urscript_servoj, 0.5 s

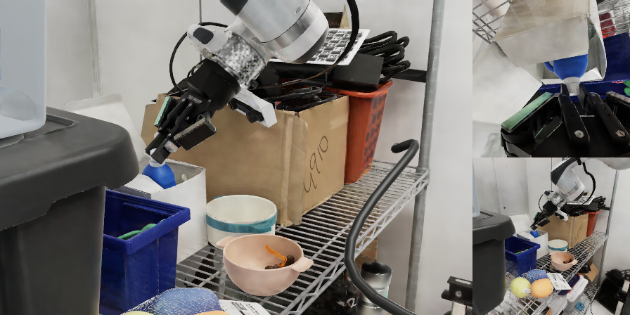R joints -32 67 32 -61 21 127 -103, 821 -50 180, 31 64 -70, -93 35 -10, 20. Camera 179 578 451, 58 -76 -30, -79 -61 0
servoj([-0.5635, 1.1628, 0.5640, -1.0572, 0.3617, 2.2233, -1.8046])
rq_move(196)

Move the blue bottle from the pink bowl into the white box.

servoj([-0.5656, 1.1635, 0.5679, -1.0577, 0.3553, 2.2239, -1.8026])
rq_move(124)
